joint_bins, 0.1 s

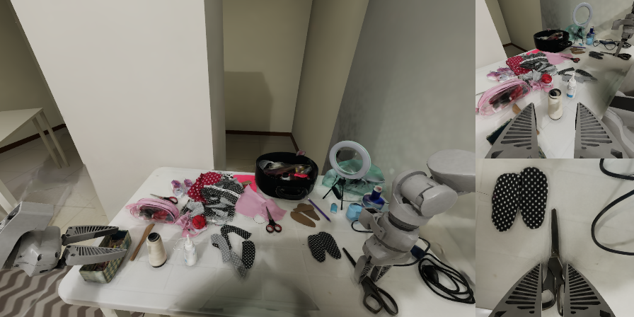R joints 33 -84 -126 -114 131 -57 -46, 210 -364 23, 1 0 -100, 11 -99 0, 42. L joints 134 49 -57 -119 -39 16 -60, 209 349 171, 53 -63 -57, -76 -65 0, 79. Base. Camera -119 28 616, 87 0 -50, 1 -100 1

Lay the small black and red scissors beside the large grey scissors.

129 127 128 127 132 126 125 101 128 128 128 128 128 128 128 171 128 128 128
